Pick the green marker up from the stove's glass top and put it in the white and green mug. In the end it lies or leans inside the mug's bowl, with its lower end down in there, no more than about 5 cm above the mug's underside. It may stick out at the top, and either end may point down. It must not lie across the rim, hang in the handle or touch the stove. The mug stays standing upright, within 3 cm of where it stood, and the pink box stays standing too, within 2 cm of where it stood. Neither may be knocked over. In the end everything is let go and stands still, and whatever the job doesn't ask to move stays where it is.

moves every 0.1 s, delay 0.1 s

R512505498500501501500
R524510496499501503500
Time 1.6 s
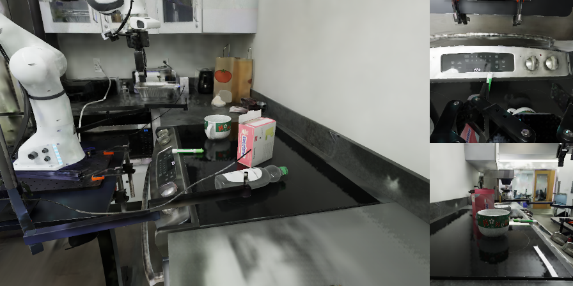C522 R433537492503600505481496598085e318449455

R547522492499503506500
R566531487498504510500
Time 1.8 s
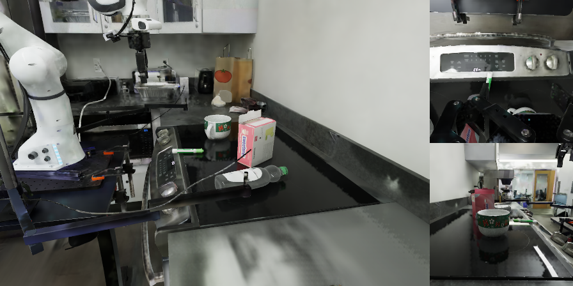C522 R436539492502600505482495598085e322446457

R580542482496505514500
R588550481495505517500
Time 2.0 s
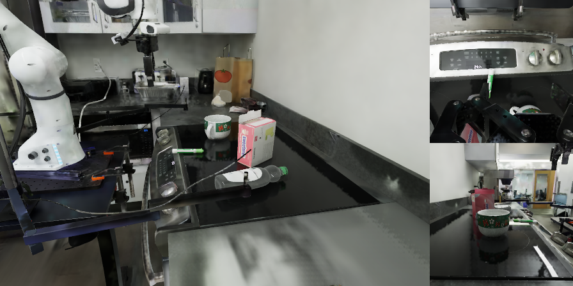C522 R445543490498600505486495599085e335441460

R590557482495505519494
R590561483495505519494
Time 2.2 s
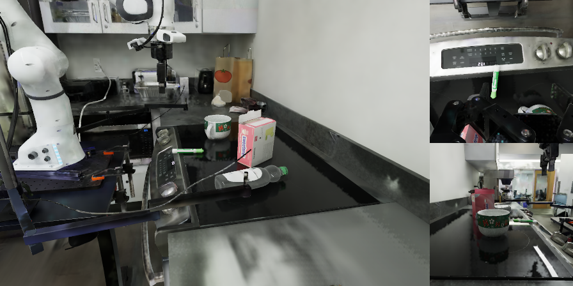C522 R456550488490599503490496599084e354438464

R585565484495505518494
R579568484495505517500
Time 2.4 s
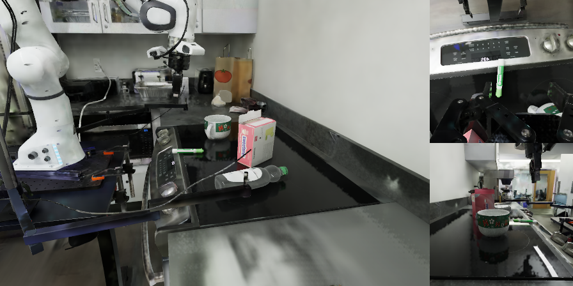C522 R468559487482598502493496600078e374438467

R562565486496504514500
R549561487496503511500
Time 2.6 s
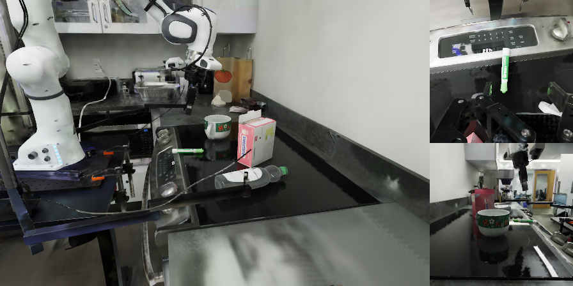C522 R477569485475597501496497600078e391443469

R530547490497501507500
R516534492498500504500
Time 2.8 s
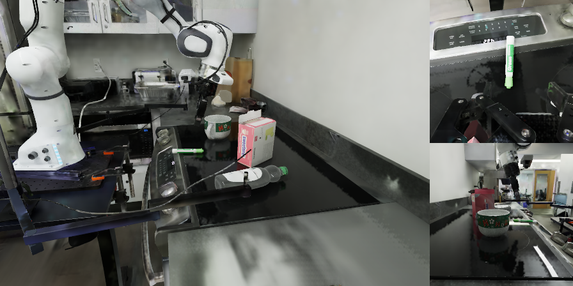C522 R483579484470596501497498600078e402448471

R508516494
R506504494
